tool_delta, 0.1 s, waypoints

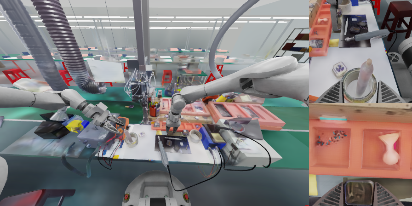R 140 629 432, 0 100 7, 100 0 -1, 45. L -229 498 364, 72 68 -11, -12 -3 -99, 54. Base. Camera 655, 1 61 80, 100 -1 0

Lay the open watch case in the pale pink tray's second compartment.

R503503475500500500490 L500500501500500499501 B500500501
